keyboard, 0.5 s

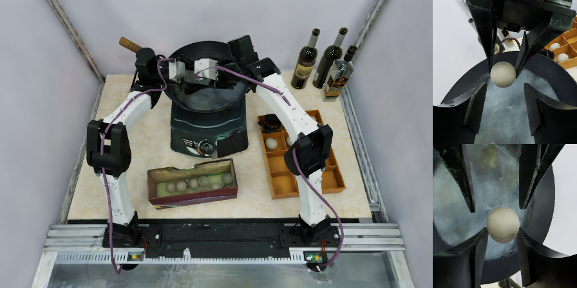R -23 689 644, -67 58 47, 3 -61 79, 40. L -64 680 635, 100 -1 4, 4 45 -89, 57. Camera 959, -3 88 48, 100 4 0

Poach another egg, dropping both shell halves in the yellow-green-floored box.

R> x11 L> d5
